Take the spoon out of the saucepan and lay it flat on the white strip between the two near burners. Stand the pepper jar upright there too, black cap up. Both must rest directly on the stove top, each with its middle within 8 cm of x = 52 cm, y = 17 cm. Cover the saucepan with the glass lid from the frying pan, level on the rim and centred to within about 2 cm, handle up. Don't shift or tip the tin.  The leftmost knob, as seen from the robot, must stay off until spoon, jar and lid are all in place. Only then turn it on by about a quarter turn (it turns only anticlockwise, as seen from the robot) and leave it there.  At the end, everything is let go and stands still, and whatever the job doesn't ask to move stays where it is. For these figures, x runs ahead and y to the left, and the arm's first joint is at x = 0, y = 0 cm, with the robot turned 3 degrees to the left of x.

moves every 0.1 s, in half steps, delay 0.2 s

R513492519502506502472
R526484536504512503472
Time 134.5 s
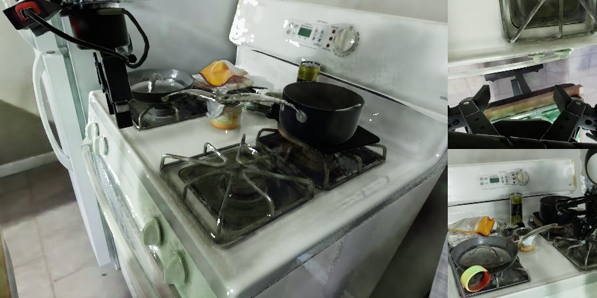C532 R464555351513598486546482413088e380452276

R544470566507520505475
R562460590510526510486
R573458604511530514500
R578460611509534516500
R580466611509536518500
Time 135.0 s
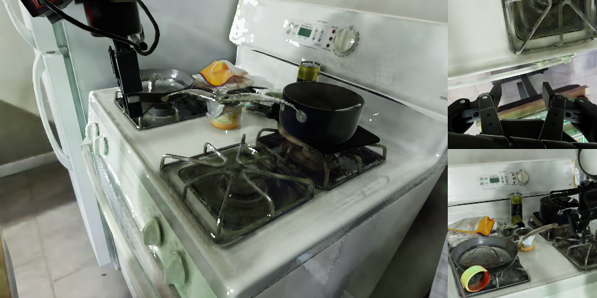C532 R470550360512599491537487408061e387451281

R582472614511536518500
R585480617510536520500
R590484615510538520500
R593492616512540521500
R595498616512540521500
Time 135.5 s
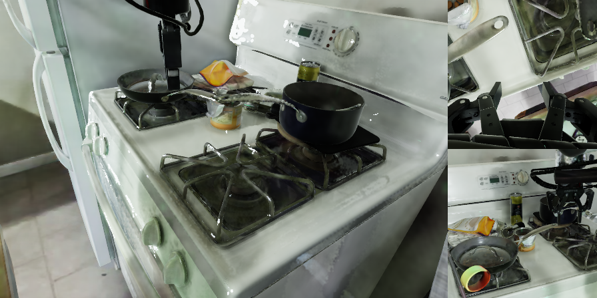C532 R485545378503600497517497402061e405450293

R596502613512540521500
R597502611512540521500
R595500608515540519500
R595500606515540519500
R592500602513538519500
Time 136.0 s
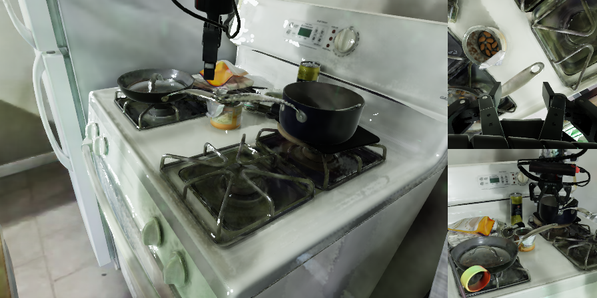C532 R502545396495600507493506400061e425455305

R589498599513536519500
R587500596513534517500
R583502596511532516500
R580516593509528514500
R576528592509524514500
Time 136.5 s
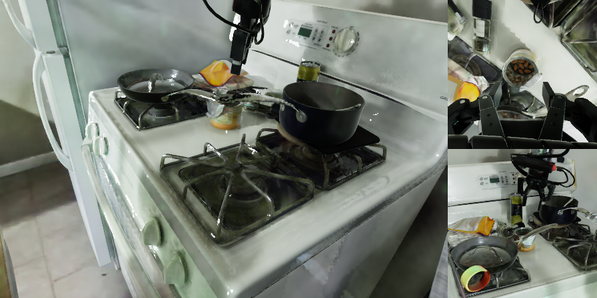C532 R517546412490598517471514405061e441465315

R566550588506518511500
R562566581504514509500
R551568571503508507500
R543564561501506504500
R536546548
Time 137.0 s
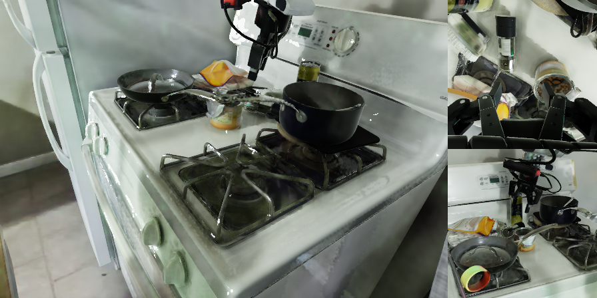C532 R528556425487597522460516410061e452479324

R532532537
R524514523
R518502514
R513494507
R510492502
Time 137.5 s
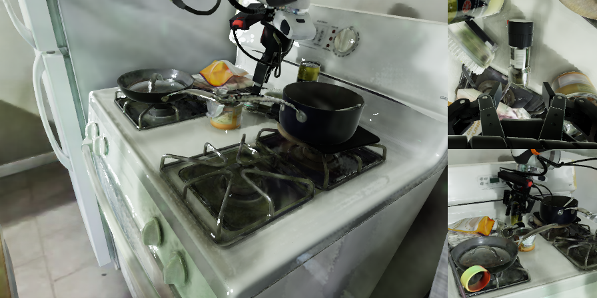C532 R531565431486596524459517410061e457489329

R508492500
R508494500
R506496501
R506500501
hold
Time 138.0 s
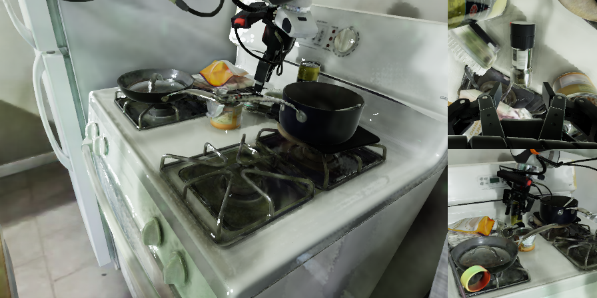C532 R532563432487596523458516410061e458490330

hold
hold
hold
hold
hold
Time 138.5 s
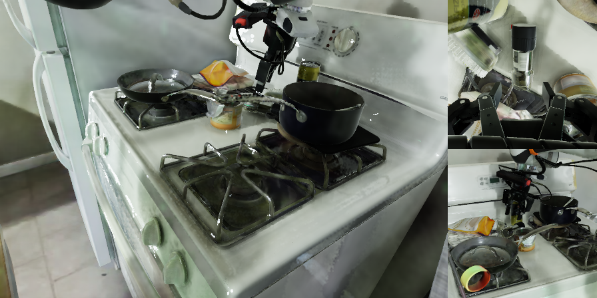C532 R533564432487597523458515410061e458492331

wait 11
R496512501
R493528505
R490550510
R491568517
R491574523
R495576524
R498564520
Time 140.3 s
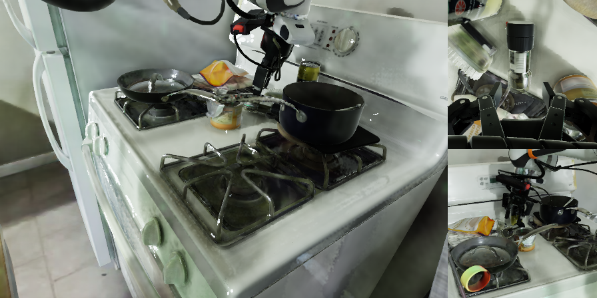C532 R531570433486597521458514410061e458493332

R501552516
R503542515
R504534513
R506526511
R506518509
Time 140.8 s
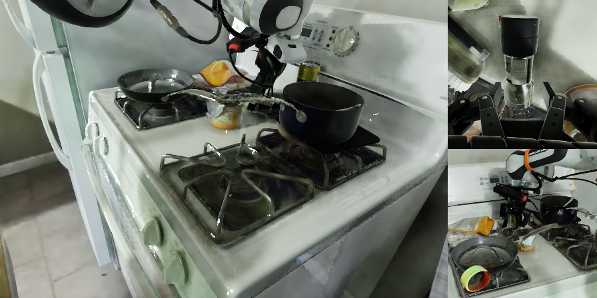C532 R530579435485597522458514410061e459496333

R507514507
R507510507
R507510507
R507510507
R505510505
